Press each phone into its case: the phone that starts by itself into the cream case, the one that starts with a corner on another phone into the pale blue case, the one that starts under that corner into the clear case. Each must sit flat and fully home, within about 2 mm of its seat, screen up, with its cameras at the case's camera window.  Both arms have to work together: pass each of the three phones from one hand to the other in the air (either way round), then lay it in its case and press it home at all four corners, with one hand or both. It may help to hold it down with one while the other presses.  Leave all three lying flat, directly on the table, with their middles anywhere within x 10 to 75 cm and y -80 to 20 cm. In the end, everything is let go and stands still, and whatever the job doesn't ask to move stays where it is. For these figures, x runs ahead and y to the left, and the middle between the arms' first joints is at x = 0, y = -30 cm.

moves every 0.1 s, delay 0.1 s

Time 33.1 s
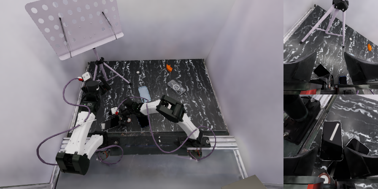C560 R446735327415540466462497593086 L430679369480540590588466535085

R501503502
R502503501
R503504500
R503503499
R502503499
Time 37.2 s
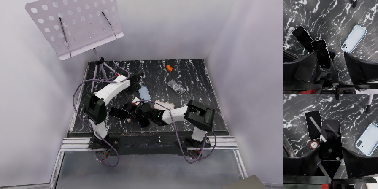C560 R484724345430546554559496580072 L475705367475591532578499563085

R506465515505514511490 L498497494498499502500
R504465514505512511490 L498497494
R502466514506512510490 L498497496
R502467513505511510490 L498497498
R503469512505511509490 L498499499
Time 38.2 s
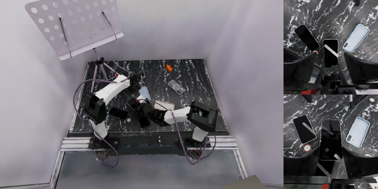C560 R490722349440543567574496568072 L474704365473592530577502564085

R495470506505504509490
R494470507505504509490
R494472506504503508490
R494478506504502507490
R494485504502501505490
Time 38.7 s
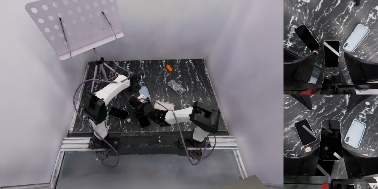C560 R490718350441540570576497565072 L474704365473592530577502564085

R494491503502500503490
R494494502
R495495501
R496496501
hold
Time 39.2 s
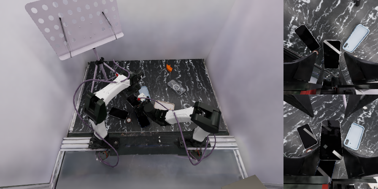C560 R489715351440536572576499565072 L474704365473591530577502564085

R500502500
R500503499
R500503499
R500503499
R500503500
R500503500
R500503500
R500503500
R500503500
R500503500 L504509496
R500503499 L507515493499501499500
R501503499 L508518491
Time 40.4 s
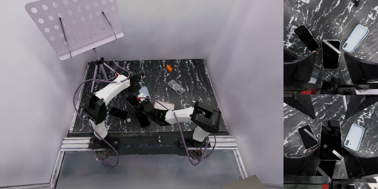C560 R488714351440535572576499565072 L475705365473591531577502564085

R501503499 L508516492
R501503499 L509513495
R500503499 L508510496
R501503499 L505509497
R500502499 L503509499
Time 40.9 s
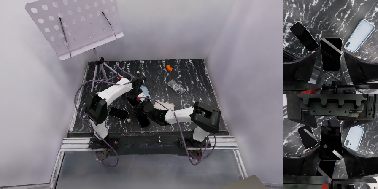C560 R488714351440536572576499565072 L477711362473591530578502562085

L502508499
L502507499
L502508499
L501508498
L501508498
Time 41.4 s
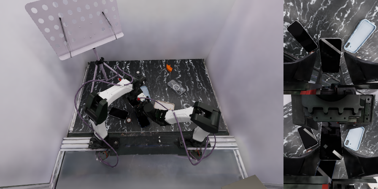C560 R488715351440536572576499565072 L477714363474591531578501563085

L501506498
L501505499
L501504498
L501503498
L500503498
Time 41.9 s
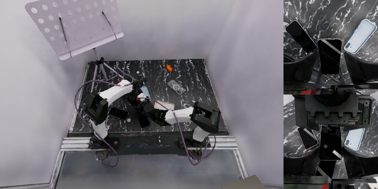C560 R488715351440536571576499565072 L477715363474591531578501563085

L500503498
L500503497
L501502498
L501501498
hold
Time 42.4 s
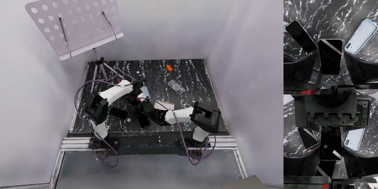C560 R488715351440536571576499565072 L477716362473591531578501563085

hold
hold
hold
hold
L500499500500501500469
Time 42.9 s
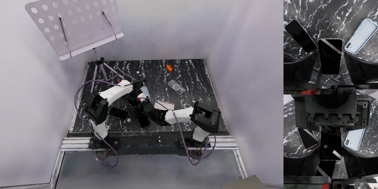C560 R488715351440536571576499565072 L477716362474592530578501563085

L500499500500501500469
L500499500500501500478
L500499500500501500484
L500499500500501500484
L500499500500501500484
R501500500500500500515
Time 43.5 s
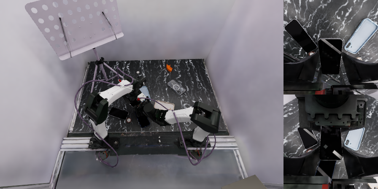C560 R488715351440536571576499565072 L477716362474592530578501563071

R501500500500500500515
R501500500500500500513
hold
hold
hold
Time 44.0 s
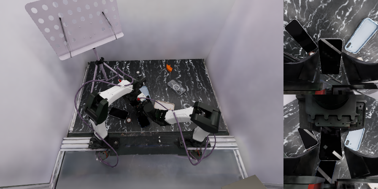C560 R488715351440536571576499565085 L477716362474592530578502563071

hold
R504492497
R506483494
R515478487498499498500 L505501511501502500490
R522477481496498496500 L510503520501504500490
R532487476492496492500 L521505530501509500490
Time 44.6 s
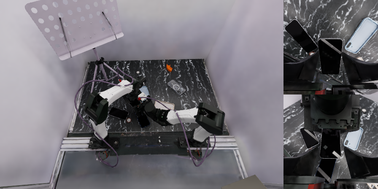C560 R489711350439535571576499565085 L477716362474592530578502562071

R540502472488495486500 L531506537502513499490
R542516471485494483500 L533504536503515498490
R546527470483494480500 L534505535503517499490
R549532470482493479500 L535505535502519499490
R548531472482494480500 L536505534502518499490
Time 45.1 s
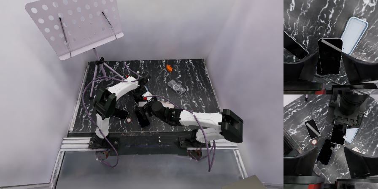C560 R499701341436542565571499570085 L486720372477592533586503551071

R545529476484495482500 L533507532502518499490
R539529480486496484500 L527507527502516499490
R533527483487497486500 L523505524502514499490
R529524486489497487500 L520503522502512498490
R523520489492498489500 L516500518502508498490
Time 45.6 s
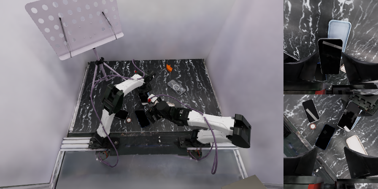C560 R511706334440561552565500576085 L496725383484592537595504531071

R520517491494498491500 L513500516502507498490
R518515493495499492500 L510500516502505498490
R517513494495499493500 L509501516502505498490
R517513495495500493500 L508501516503504498490
R516513496496500494500 L508500515503503498490
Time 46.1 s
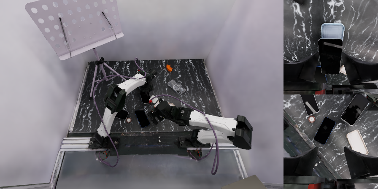C560 R515708331442566547563500577085 L499727386487592537597504523071

R514512496496500494500 L506500515503502497490
R512511497497500495500 L505500516503501497490
R511512498497500495500 L504499516503500497490
R510511499498501495500 L503499514503499497490
R510511499498501495500 L502497514503499497490
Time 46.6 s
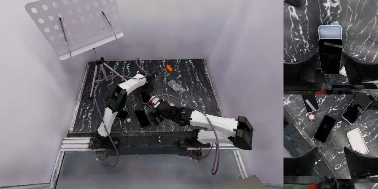C560 R516708330442568546563501578085 L500728387488592538598504520071

R509510499498501496500 L501496513503499497490
R508509499498501496500 L501496512502499498490
R506508499499501497500 L500496512502498498490
R503505498 L500496511502498498490
R501503499 L499498507
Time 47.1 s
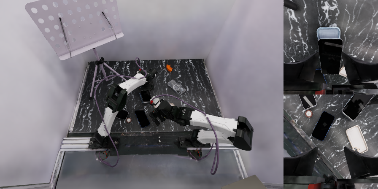C560 R518710330445570545564500577085 L501728389489591539598503520071

L500499503
L502499501
L502500500
hold
hold
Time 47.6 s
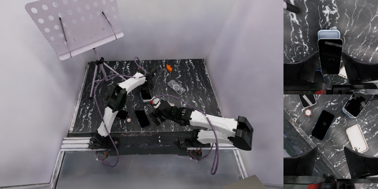C560 R519711330446571545564499577085 L501728391490591540598502521071

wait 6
L499502501
L497504503
L496507506
L494509508
L493510509
L492509509
L493508507
L494508505
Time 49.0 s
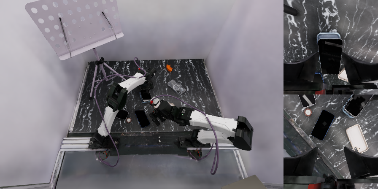C560 R519711330446571545564499577085 L500730392490591540598501522071

L495508503
L494509502
L493510500
L492511499
L492510499
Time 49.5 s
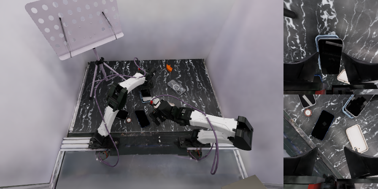C560 R519711330446571545564499577085 L501731394491591541598500522071

L492508499
L492507499
L492507499
L492507499
L493505499
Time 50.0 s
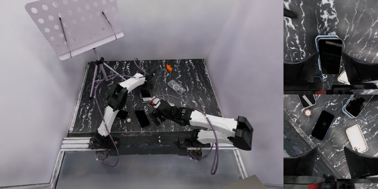C560 R519711330446571545564499577085 L501732394491591541598500521071

L496503499
L498501499
hold
hold
hold
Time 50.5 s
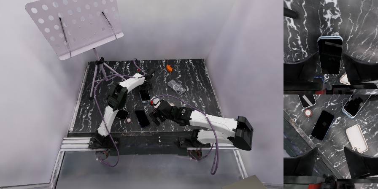C560 R519711330446571545564499577085 L499734394490591539598502521071

hold
hold
hold
L501496500
L501492501
L501493501
L501494501
L501495501
L501496501
L501497501
L501497501
L501497501
L501497501
L501497501
L501497501
L501497501
L501498501
L501497501
L501498501
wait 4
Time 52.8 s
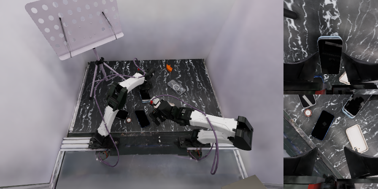C560 R519711330446571545564499577085 L499733394490591540598502521071

hold
hold
L500501500500500500514
L500501500501500500514
L500501500501500500513
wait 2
